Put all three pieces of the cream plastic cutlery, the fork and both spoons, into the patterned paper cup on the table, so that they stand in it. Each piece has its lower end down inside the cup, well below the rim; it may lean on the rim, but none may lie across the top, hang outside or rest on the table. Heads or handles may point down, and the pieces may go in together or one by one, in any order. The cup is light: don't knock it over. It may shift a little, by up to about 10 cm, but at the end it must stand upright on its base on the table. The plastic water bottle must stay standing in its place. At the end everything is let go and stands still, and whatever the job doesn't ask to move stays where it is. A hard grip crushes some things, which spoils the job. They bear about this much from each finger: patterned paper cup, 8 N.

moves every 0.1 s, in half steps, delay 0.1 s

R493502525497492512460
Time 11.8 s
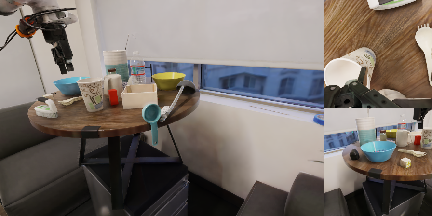C521 R408527420518597486431523569087e350445322

R486506549491486523460
R479516572488478533460
R476524586483476540460
R478542586483476542469
R483552577483478542479
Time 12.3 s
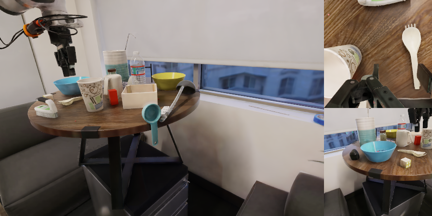C521 R405531429506598483421515560047e357444331

R487548559486482535488
R491544541489484529500
R493534527491488523500
R494526517494490519500
R495520511494492515500
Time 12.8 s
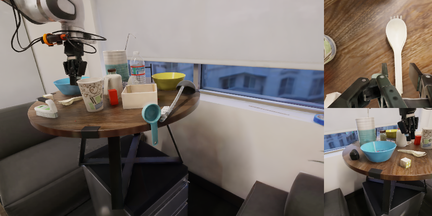C521 R404542437492597476415506552035e368445344

R495514507494492513500
R495510505497494512500
R495508505497494512500
R495508505497496510500
R495508505497496510500
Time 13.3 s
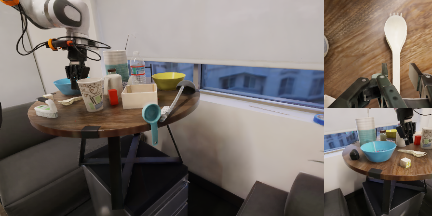C521 R403546437489596474413503549035e371447348

R497506506497496510500
R497500506499496508500
R497494506499498506500
R498490504
R498490504
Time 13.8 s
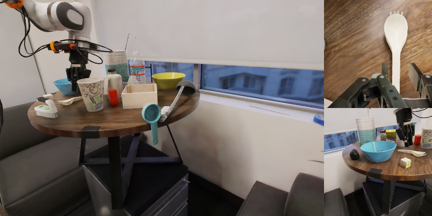C521 R403548438487595473412502548035e372447350

R498490504
R498492502
R498494502
hold
hold
hold
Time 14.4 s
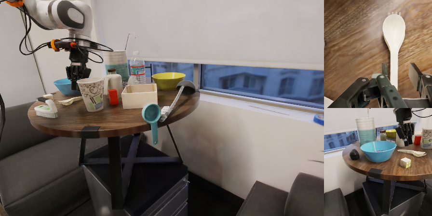C521 R403547438486595473412500548035e372447350

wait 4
R502506498
R504512496
R504516496
R504522496
R504520496
R504522498
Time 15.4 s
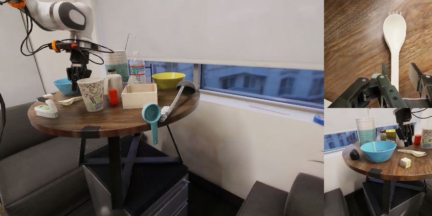C521 R403548438485595472412500548035e373448351

R504524498
R504526498
R504530500
R504532500
R506530503
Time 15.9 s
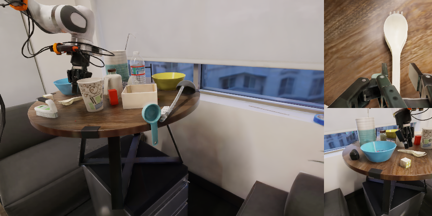C521 R403551438484594471412500548035e374448352

R504528502504500496500
R504528502504500496500
R504528502504500496500
R504528502506500497500
R504528502507500495500
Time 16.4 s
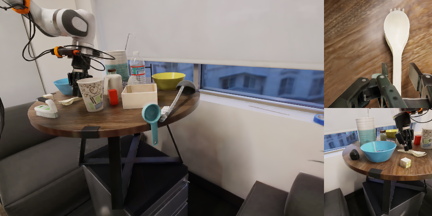C521 R403554438483594470412499548035e374448353

R504528502507500495500
R504528500504500496500
R504530500504500496500
R506530501504500496500
R506530503505500495500
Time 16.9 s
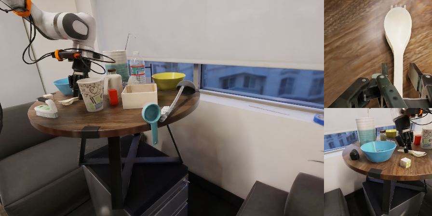C521 R403557438483594471412499548035e375449354

R506530501505500495500
R506528501505500495500
R500500500500500500500
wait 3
R502500500502500498500
R502500500505500495500
R502500500505500495465
R502500500505500495465
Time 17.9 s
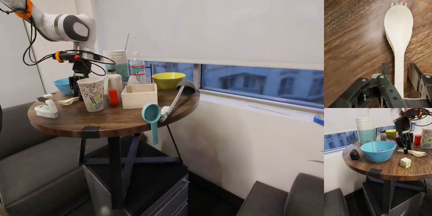C521 R403558438483594471412499548034e375449354

R502500500505500495467
R502500498505500495477
R502502498505500495487
R500502496504500496488
R500502496502500496489
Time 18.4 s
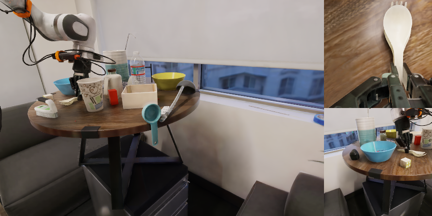C521 R403557438484595472412499548011e375449353

R500502496500500498489
R500504496
R500504498
hold
hold
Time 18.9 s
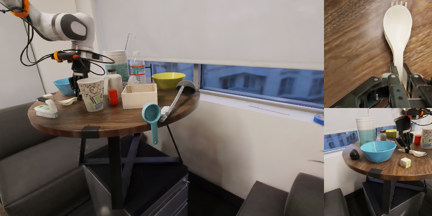C521 R403557438485595473412500548011e372447350

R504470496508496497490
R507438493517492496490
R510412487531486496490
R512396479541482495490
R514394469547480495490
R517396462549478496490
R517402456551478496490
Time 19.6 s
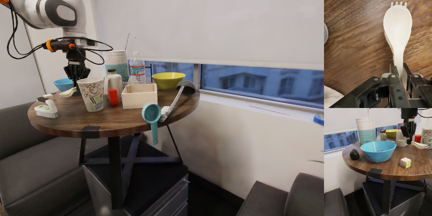C521 R406542436492599493408495538003e363445336

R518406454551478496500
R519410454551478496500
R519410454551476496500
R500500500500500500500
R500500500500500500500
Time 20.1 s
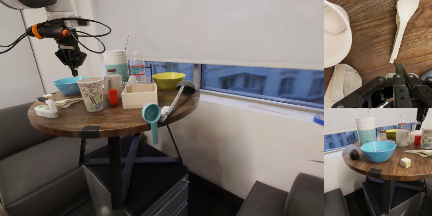C521 R410527428496598518404491526000e352445319

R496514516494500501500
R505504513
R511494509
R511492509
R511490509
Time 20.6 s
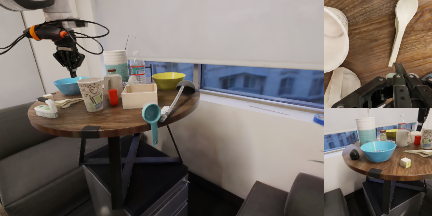C521 R408530429496599515404492526000e352445319

R496518514485504504535
R482544516469508506535
R482542516469508506533
R478558516463510508523
R480564512459510509515
